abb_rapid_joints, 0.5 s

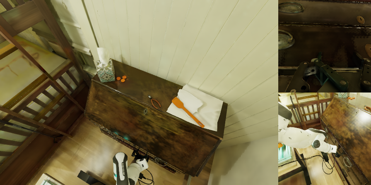R joints -77 81 36 -116 -4 209 -68, 511 -302 -156, 62 -4 -79, 5 100 -1, 76. Camera 425 -304 1021, 47 20 -86, 39 -92 0
MoveAbsJ [-76.9,81.0,36.1,-115.8,-4.1,208.7,-68.2], vmax, fine, tool0;
g_MoveTo 75.8;

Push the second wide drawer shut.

MoveAbsJ [-77.3,83.3,36.7,-112.9,-6.7,208.9,-65.9], vmax, fine, tool0;
g_MoveTo 75.4;
